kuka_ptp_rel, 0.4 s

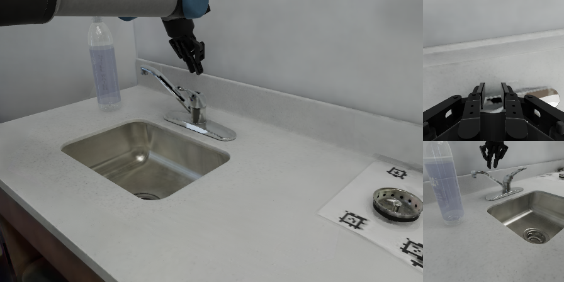R joints -176 -49 55 -116 -97 14, 841 156 153, 35 -10 -93, -21 -98 2, 24. Camera 80 -487 404, 71 55 -44, 61 -79 0

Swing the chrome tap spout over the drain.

PTP_REL {A1 3.26, A2 -0.23, A3 0.64, A4 -2.11, A5 -0.85, A6 1.74}
